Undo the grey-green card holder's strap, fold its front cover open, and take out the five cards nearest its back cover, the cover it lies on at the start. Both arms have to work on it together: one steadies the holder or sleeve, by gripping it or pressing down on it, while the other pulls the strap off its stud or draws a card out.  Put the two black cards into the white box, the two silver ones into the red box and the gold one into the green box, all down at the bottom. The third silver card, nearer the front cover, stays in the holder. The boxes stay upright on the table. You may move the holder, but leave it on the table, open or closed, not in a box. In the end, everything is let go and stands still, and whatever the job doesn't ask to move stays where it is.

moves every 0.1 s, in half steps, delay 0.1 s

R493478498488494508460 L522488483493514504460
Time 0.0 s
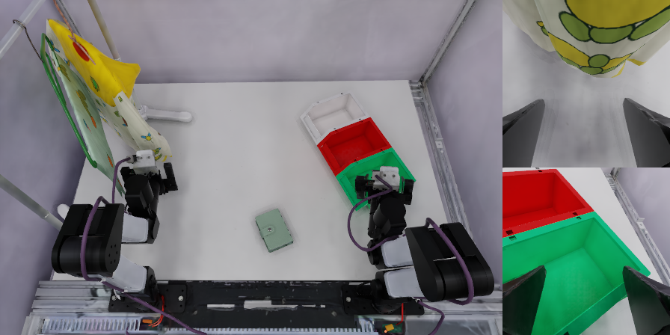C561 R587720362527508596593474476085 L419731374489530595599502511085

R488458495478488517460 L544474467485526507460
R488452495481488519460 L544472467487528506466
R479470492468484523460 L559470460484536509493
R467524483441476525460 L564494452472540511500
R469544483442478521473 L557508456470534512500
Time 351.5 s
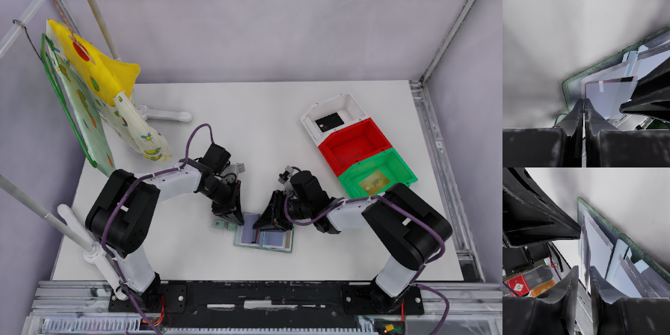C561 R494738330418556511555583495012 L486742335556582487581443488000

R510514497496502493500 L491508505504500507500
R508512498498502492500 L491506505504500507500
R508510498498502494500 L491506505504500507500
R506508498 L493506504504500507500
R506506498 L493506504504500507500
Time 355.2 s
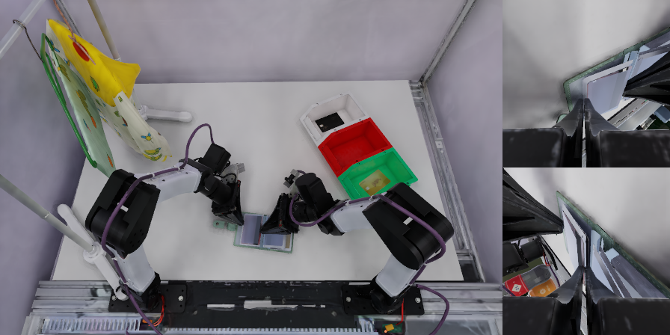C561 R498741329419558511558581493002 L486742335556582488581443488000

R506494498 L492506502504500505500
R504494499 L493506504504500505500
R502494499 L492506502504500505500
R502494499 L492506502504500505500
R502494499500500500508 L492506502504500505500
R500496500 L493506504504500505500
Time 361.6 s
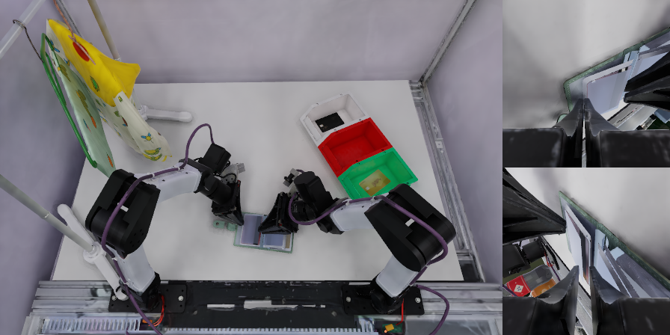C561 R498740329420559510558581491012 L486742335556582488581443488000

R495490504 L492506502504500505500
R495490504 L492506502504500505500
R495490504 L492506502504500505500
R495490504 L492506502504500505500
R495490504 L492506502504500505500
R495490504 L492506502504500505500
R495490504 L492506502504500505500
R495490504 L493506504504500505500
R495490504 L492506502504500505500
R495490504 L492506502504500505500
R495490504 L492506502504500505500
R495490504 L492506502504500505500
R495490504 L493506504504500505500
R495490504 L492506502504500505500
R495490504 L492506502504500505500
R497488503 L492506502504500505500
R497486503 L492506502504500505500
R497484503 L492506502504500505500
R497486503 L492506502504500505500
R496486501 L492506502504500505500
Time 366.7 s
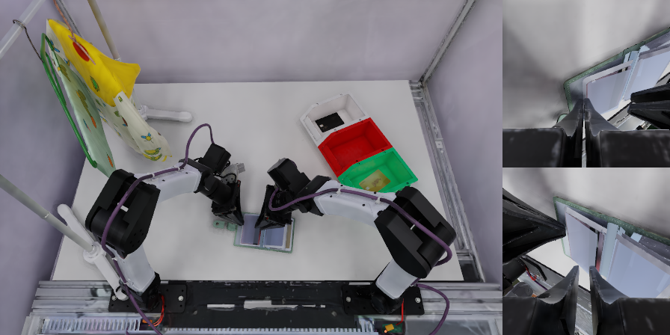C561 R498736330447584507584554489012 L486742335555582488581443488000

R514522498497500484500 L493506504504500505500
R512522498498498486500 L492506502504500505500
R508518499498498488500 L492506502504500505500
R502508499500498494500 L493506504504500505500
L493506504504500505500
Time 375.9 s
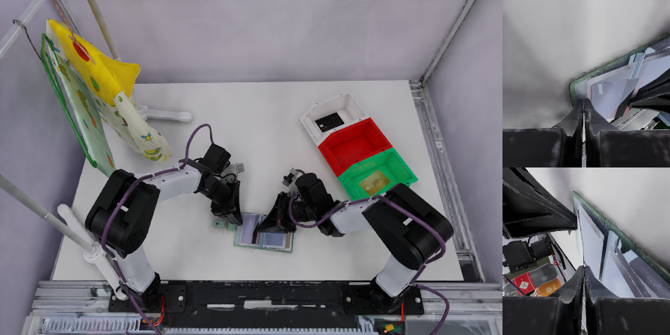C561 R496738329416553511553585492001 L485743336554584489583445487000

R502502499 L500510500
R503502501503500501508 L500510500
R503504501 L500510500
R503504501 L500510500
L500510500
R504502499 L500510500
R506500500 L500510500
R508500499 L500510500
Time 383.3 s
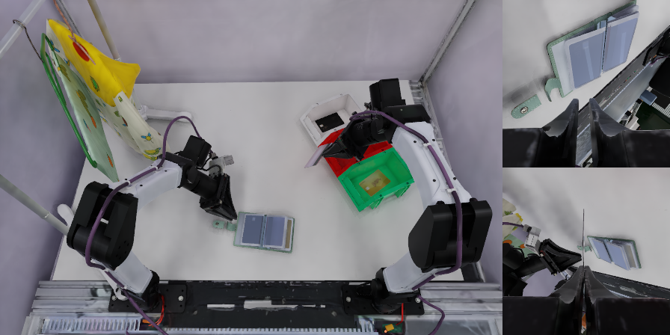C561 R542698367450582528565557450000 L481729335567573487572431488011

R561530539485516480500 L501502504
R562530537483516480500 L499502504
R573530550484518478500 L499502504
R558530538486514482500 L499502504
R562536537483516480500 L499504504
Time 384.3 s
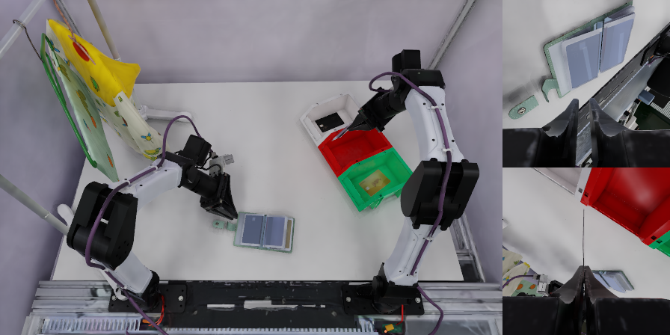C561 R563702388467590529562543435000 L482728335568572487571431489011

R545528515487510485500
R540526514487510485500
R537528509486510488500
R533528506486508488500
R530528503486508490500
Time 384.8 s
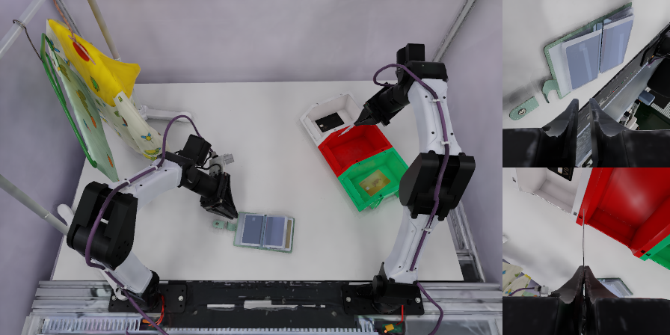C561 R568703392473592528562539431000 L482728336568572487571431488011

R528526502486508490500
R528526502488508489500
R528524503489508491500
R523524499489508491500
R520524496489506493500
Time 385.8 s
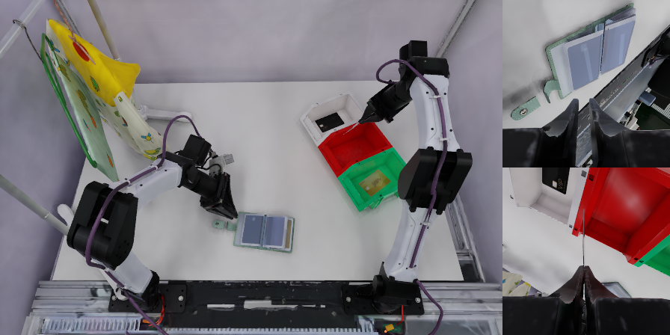C561 R572705394477594525561534429000 L482728336568572487571431488011

R507512496495504497500
R503504497
hold
hold
hold
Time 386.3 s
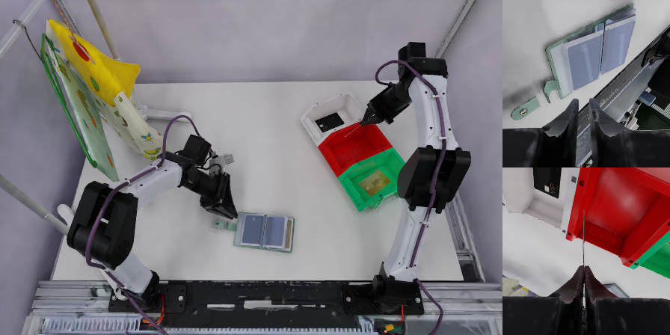C561 R573707394479595523561531427000 L482728336568572487571431488011

hold
hold
hold
R500496500
R501494502
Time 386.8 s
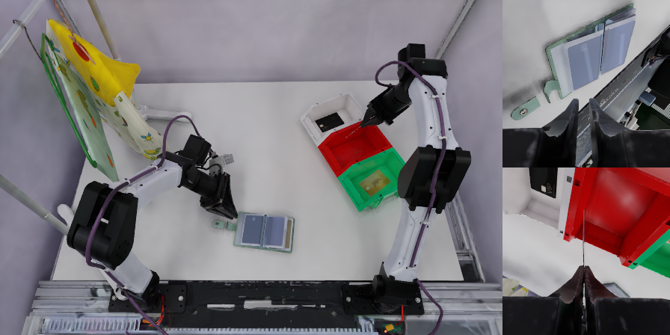C561 R573708393479595522560530426000 L482728336568572487571431488011

R499494503
R499492503
R499492503
R499492503
R497522503
R497552503
R496558501
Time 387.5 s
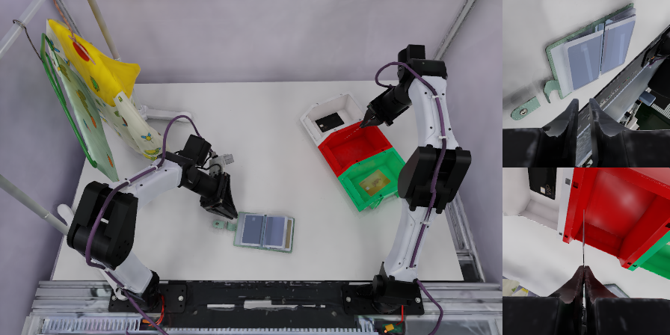C561 R573710393479595521560530426000 L482728336568572487572431488011

R496554508
R497540518512498498500
R497534518512498498500
R499528515510500499500
R500518515510500499500
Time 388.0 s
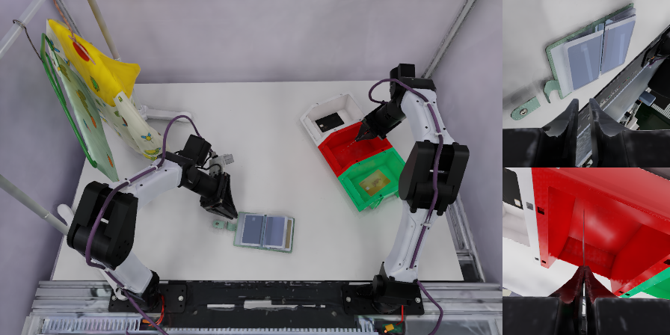C561 R573724392479596519560528425000 L482728336568572487572431488011

R500514513510500499500
R499510509508500499500
R500508506508500499500
R500504506506500500500
R500502506506500500500
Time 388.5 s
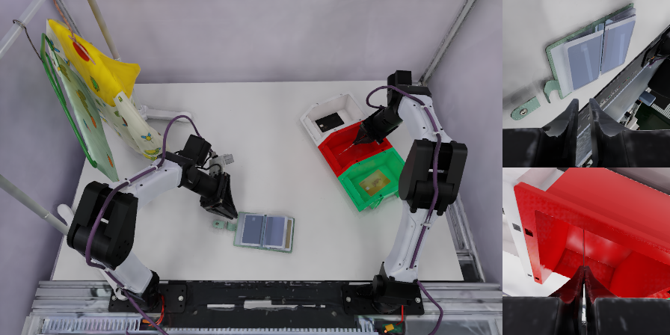C561 R573729392479596520560529425000 L482728336568572487572431488011

R498500507506498498500
R497504503
R496502501504498499522
R500500500502500499522
R501496502502500499519
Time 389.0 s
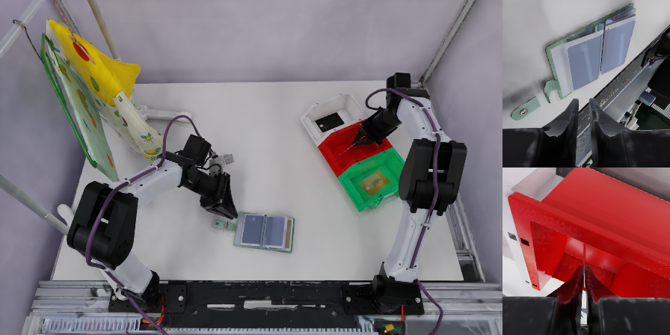C561 R573731393479595522560530426011 L482728336568572487572431488011

R501492502
R499492503
R499492503
R499492503
R501492502
R501494502
R501494502
R501494502
R501494502
R501494502
R501496502
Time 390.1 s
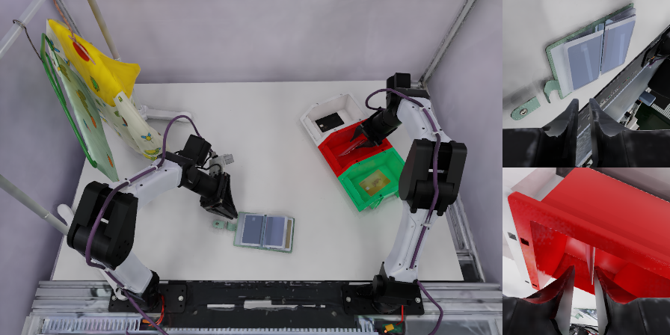C561 R573731393479595522560530426021 L482728336568572487572431488011

hold
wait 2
R502470499
R505440496
R506414494
R501404479500496500500 L516502499501500508489
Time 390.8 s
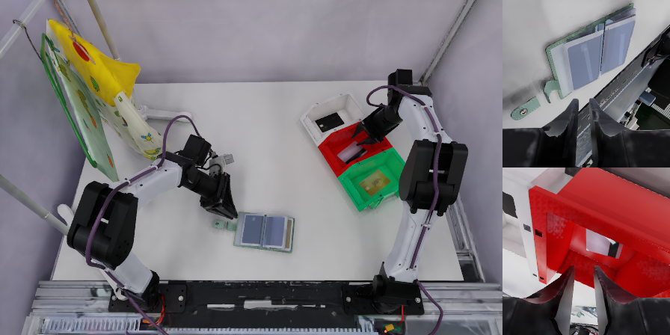C561 R573726394479595524560532427021 L482728336568572487572431488011

R494406462497494503500 L533502498502500518489
R491422452493494504500 L543502497504500526493
R480444433492486507500 L549498503507500527500
R469466416495480510500 L545494511509498527500
R460480402495474512500 L538498513507494529500
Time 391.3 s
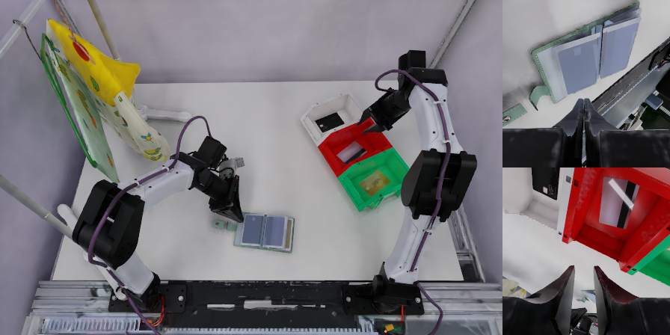C561 R573708391479594528561535429021 L487730333560579486578439486000

R454492395497470516500 L537500511507494529500
R455496405501468516500 L536502507507494529500
R452506408501468516500 L538500507507496529500
R449512413503466516500 L536504507507496527500
R444512417506466517500 L534506508507496527500
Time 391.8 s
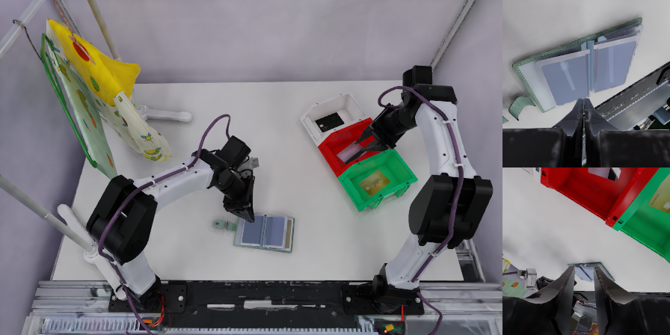C561 R567704372469592525567539437021 L495731334547588488586452485000

R440512418507464517500 L531510505506496525500
R438518419507464517500 L530512503508496525500
R437520422507464517500 L530514503507496523500
R438524423506466519500 L531516505509496520500
R434532427506466519500 L521508508507496515500
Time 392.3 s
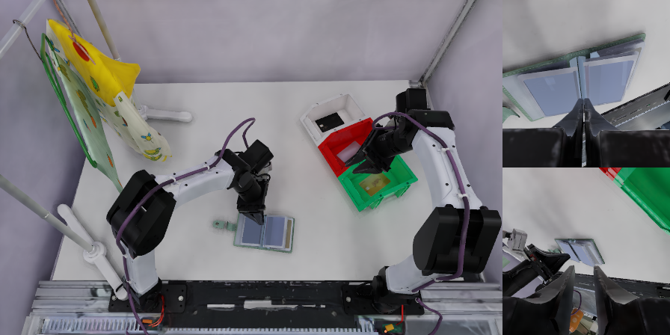C561 R557704356459588523573547451021 L501735333534593490592465484000

R431538430506468519500 L511500509507496510500
R428540433506468517500 L505492509506496506500
R428544439506468517500 L505492509507498502500
R427548444508468518500 L507496510507498502500
R428552445506470519500 L507500510
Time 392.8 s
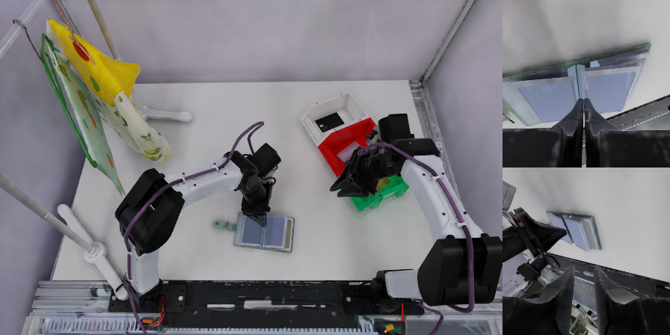C561 R546709342449584519576555466021 L502738333529595490594470485000

R432552453506474517500 L507508508
R435546460505476515500 L507514508
R436544466505480515500 L507514508
R439546467503482516500 L506512506
R441548467500484515500 L504512505
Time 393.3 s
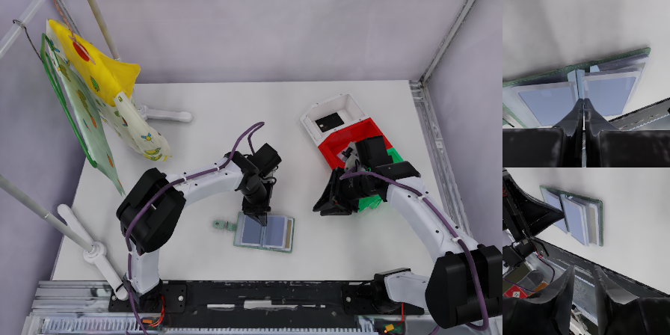C561 R535717333441580515577561481021 L502739334529595491594470485000

R441548467500484515500 L503516501
R455534479500490513500 L503514501
R457534482499492511500 L500516500
R461532489499494511500 L501514502
R460538486497492509500 L501514502
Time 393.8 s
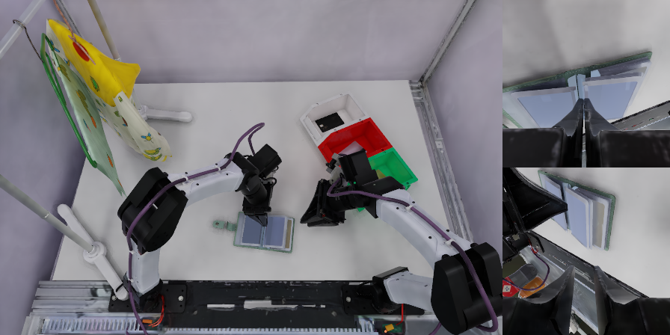C561 R527723328437576512575565488021 L502740334530595492594469485000

R472534486496494506500 L501512502
R476534491493496504500 L503512501
R479538492492496502500 L501512502
R480544490490496501500 L501512502
R484546488489498499500 L501514502
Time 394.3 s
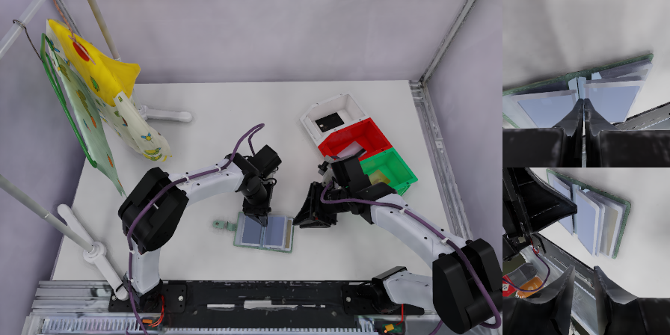C561 R522725328433574513573568492021 L502741334530595492594469485000

R484544488489498499500 L500514500
R486544490491498499500 L500514500
R486544490491498499500 L500512500
R493542490491498497500 L501510502
R494536489491498497500 L501510502
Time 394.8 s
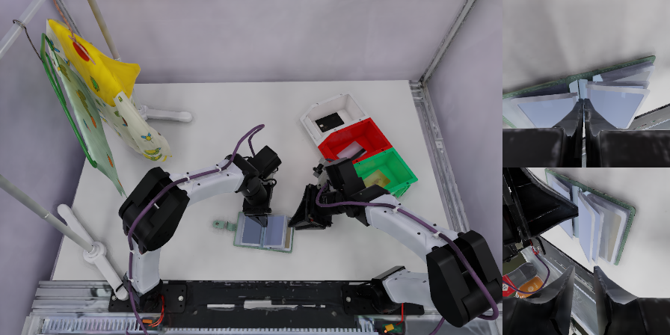C561 R520727328432573512572569493021 L502741334530595492594469485000

R497534490491498497500 L501508502
R499532490491498497500 L501506502
R500532487491498497500 L502504499
R500532487490498495500
R500528487491498497500
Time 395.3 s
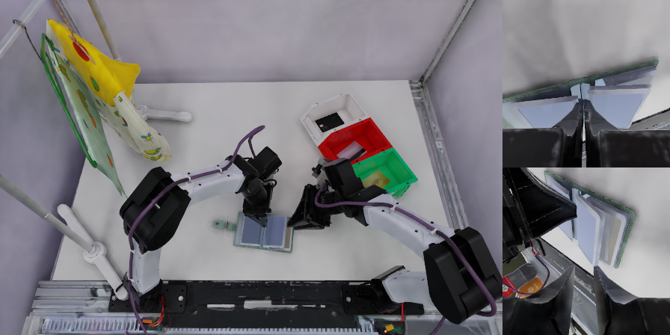C561 R519729328433573512572568492021 L502742334529596493594471485000

R499518492495500497500
R501506496
hold
hold
R501496502
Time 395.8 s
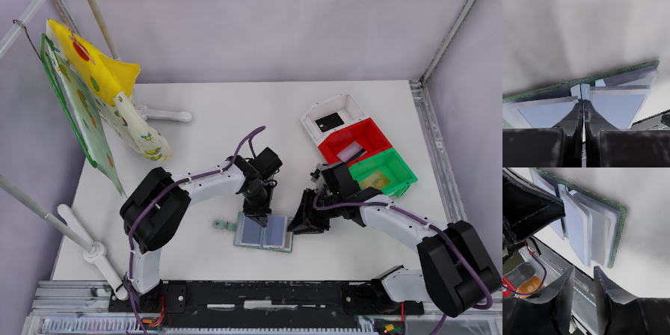C561 R519732326434574509574567490021 L502743334528596494594471485000

hold
hold
hold
hold
hold
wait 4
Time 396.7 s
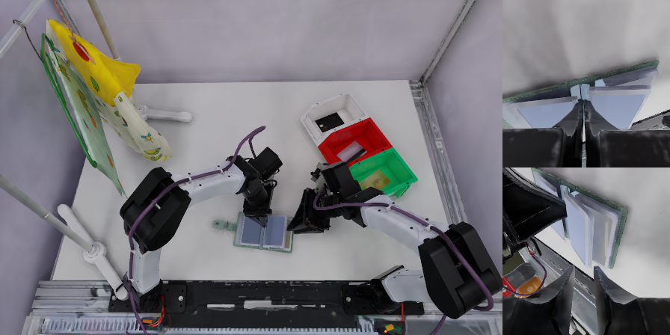C561 R519732326434574510573567490021 L502743334528596494594471485000

L500490500498500492500
L498482501496500487500
L497474499496502482500
L499466498497502478500
L499464498498502480500
R494504500499500498500 L503464501501502477500
R490506501499500496500 L507464510503502472500
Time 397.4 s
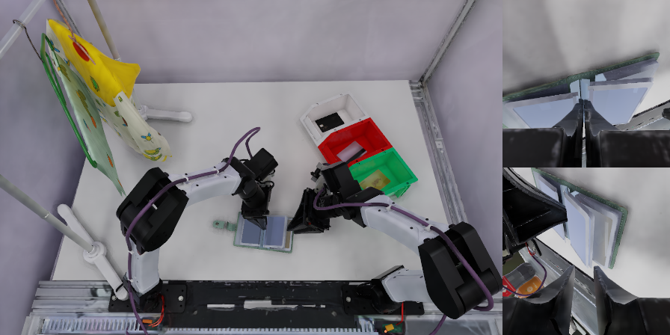C561 R519732326434574510573567490021 L502742332534593489593465487000

R484506503498500494500 L510466511504502467500
R483508506498500492500 L514464512503502463500
R487506511 L513466515505504471500
R490502514 L513464515507504477500
R492498515 L513464515509504482500
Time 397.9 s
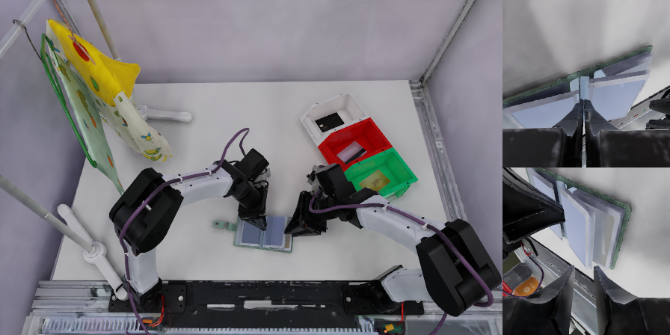C561 R518733325436576508576565490021 L502742332545589487588454489000

R494498514 L511464513508504485500
R494498513 L509466514508502487500
R494498513 L509466514508502487500
R495498510 L508468512507502489500
R496498506 L505478509506502492500
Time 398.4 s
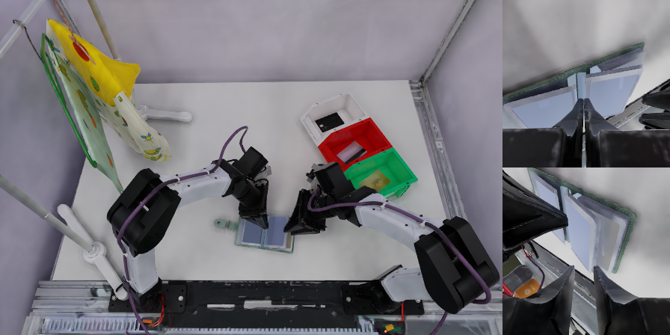C561 R517733326436577508576564490021 L504740333549586489586450488000

L499494504
L494506502
L494508502
L496508499
L496508499
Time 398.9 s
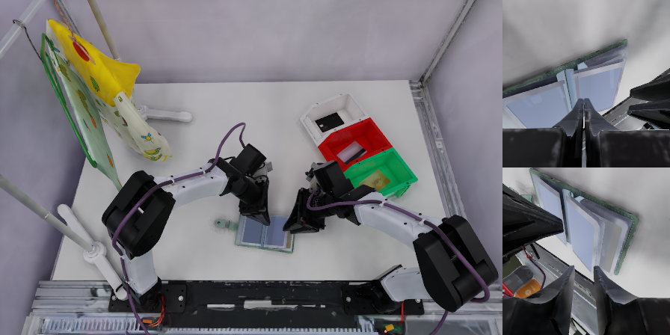C561 R517733327436577509576564490021 L505737334552585490584447486000

L497508499
L497508499
L497508499
L497508499
L497506499
L497510499
L499512498
L501514497
L503514497
L504510499
L504508499
L504510499
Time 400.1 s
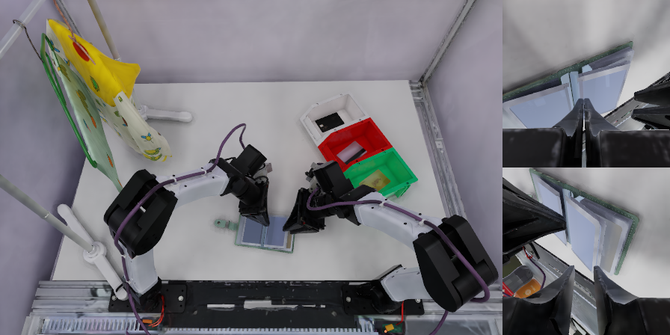C561 R517733327436577509576564490021 L504738333551585489584448486000

L504512499
L504516499
L504520499
L503522497
L503522497
L503518497
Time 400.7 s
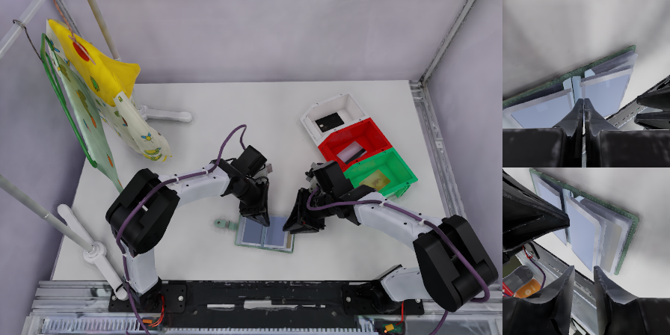C561 R517733327436577509576564490021 L504740334551585489584448486000

L503514497
L503512497
L501510496
L501510496
L501510496
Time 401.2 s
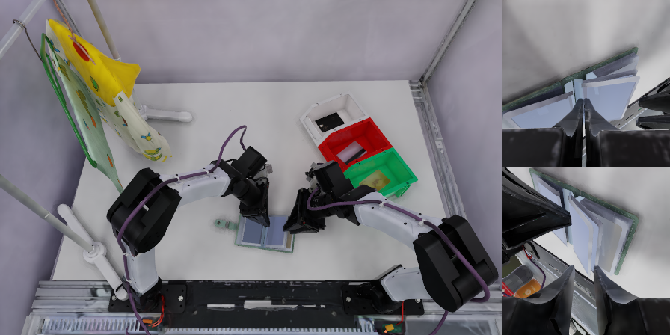C561 R517733327436577509576564490021 L505741334551585490584448486000

L501508497
L501506497
L500504500
hold
hold
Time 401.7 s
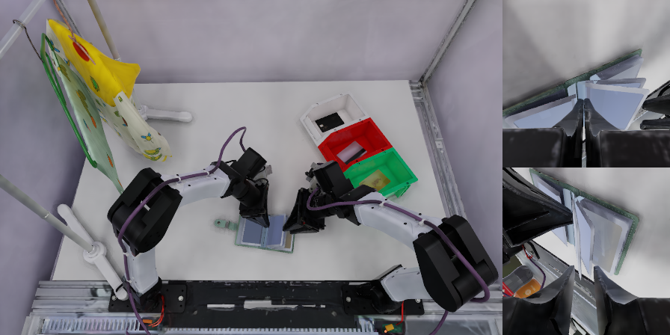C561 R517733327436577509576564490021 L504742334551585490584448486000

hold
hold
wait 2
R496496501
R490490501
R490490501
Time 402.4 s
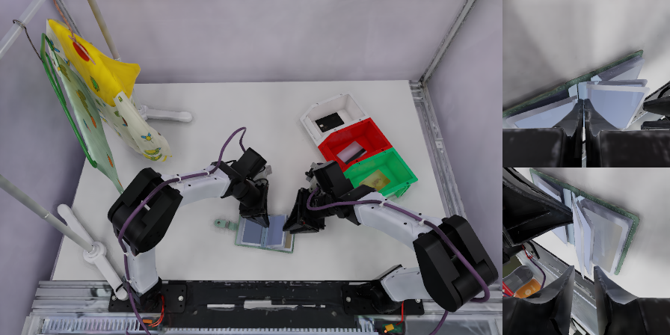C561 R516733327436577509576564490021 L504742334551586490585448486000

R494494502
R496506501
R494512500
R492514501
R489514504
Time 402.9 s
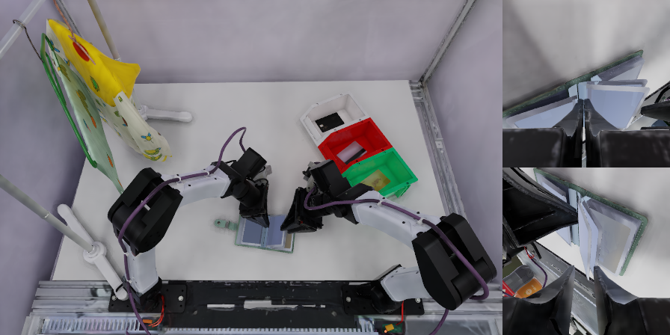C561 R515732326437577507576564490021 L504742334551586490585448486000

R488512508
R488512508
R490510507
R492506507505502503500
R496504506
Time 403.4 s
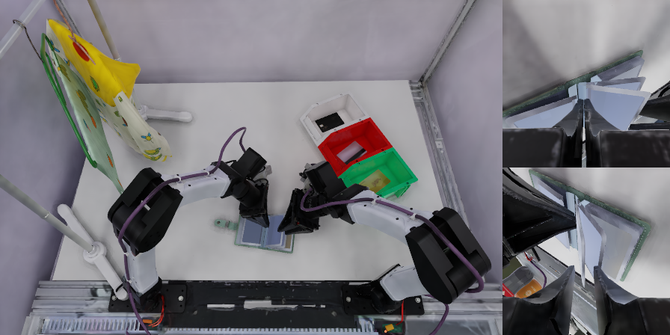C561 R513734327437577507577563489021 L504742334551586490585448486000

R499502504
hold
hold
hold
R501504497
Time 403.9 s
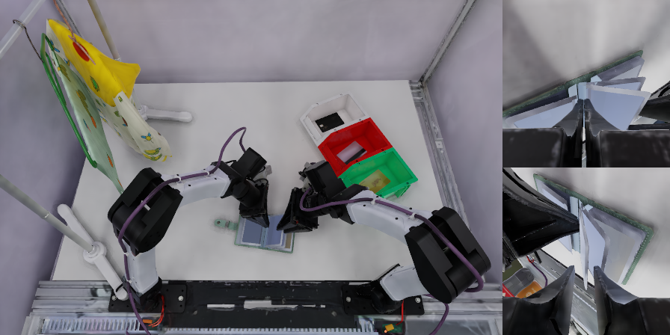C561 R512734328437577509576564490021 L504742334551586490585448486000

R503504495
R503504495
hold
hold
hold
